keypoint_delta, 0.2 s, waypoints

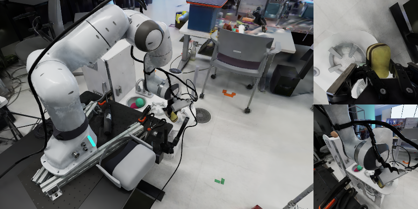R 103 886 861, 1 100 0, -87 1 -50, 42. Camera 984, 0 67 74, 100 0 0

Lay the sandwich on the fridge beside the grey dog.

R499498500463501480533500520
